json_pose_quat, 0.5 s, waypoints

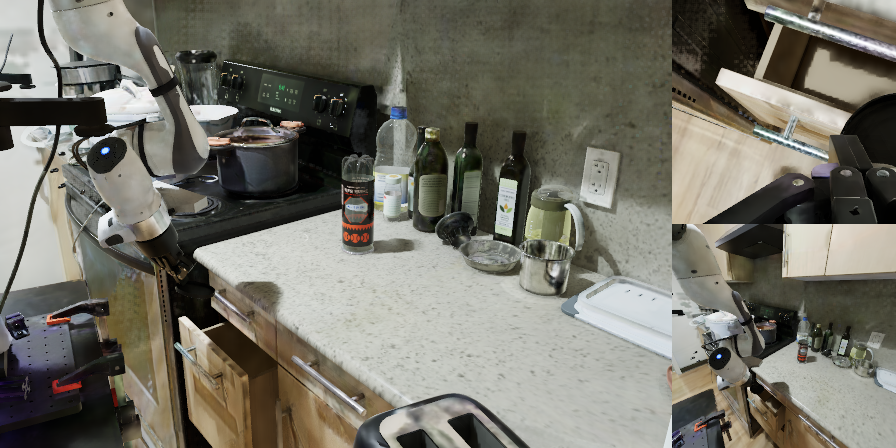R 372 168 452, 35 33 -88, 53 -84 -10, 1. Camera 162 -957 996, 42 83 -36, 89 -45 -1
{"arm": {"position": [0.372, 0.168, 0.452], "rotation": [0.114, -0.934, -0.258, -0.220], "gripper": 0.001}}

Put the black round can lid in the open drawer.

{"arm": {"position": [0.410, 0.163, 0.326], "rotation": [0.102, -0.936, -0.260, -0.215], "gripper": 0.000}}
